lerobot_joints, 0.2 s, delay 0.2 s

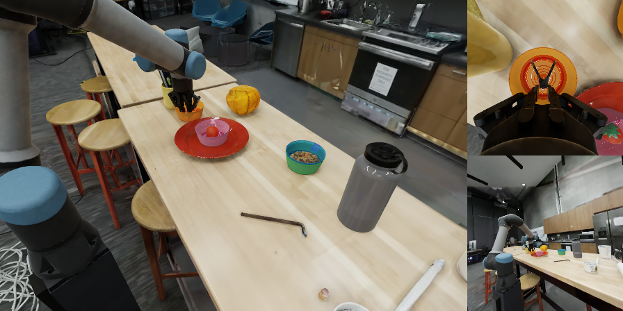R joints -174 -68 103 -125 -90 -13, 563 200 28, 1 0 -100, 33 -94 0, 20. Camera -4 -547 522, 60 52 -61, 66 -75 0
{"j1.pos": -173.5, "j2.pos": -68.0, "j3.pos": 102.9, "j4.pos": -125.3, "j5.pos": -89.9, "j6.pos": -13.0, "grip.pos": 24}

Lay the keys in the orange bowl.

{"j1.pos": -173.5, "j2.pos": -67.9, "j3.pos": 102.8, "j4.pos": -124.6, "j5.pos": -90.1, "j6.pos": -12.6, "grip.pos": 39}
